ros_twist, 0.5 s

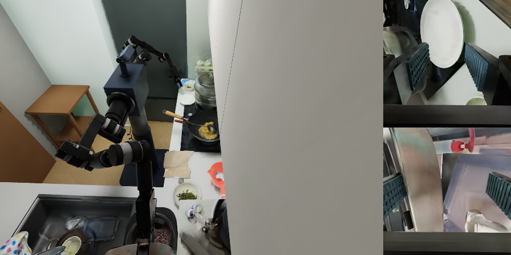R 335 -958 452, 6 -66 -75, 8 -74 66, 84. L 294 581 87, 43 -59 -68, -41 54 -73, 44. Camera 475 -1064 1159, -3 70 -72, 100 4 0

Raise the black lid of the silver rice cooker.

right_twist: {linear: {x: -0.017, y: 0.102, z: 0.099}, angular: {x: 0.00, y: 0.00, z: 0.00}}
right_gripper: {position: 0.084}
left_twist: {linear: {x: 0.000, y: 0.000, z: 0.000}, angular: {x: 0.00, y: 0.00, z: 0.00}}
left_gripper: {position: 0.045}
